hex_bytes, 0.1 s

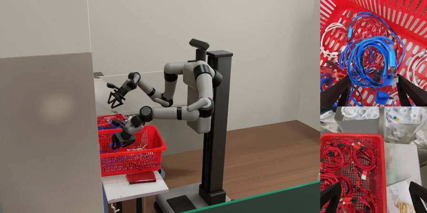R -314 730 2039, -66 70 -27, -38 -1 93, 89. L -214 797 1574, -45 84 29, 71 14 69, 60. Base. Camera 886, 0 34 94, 100 0 0

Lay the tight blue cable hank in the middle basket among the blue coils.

80080080080080080002E8068187EF7E97FF7F0627800800800
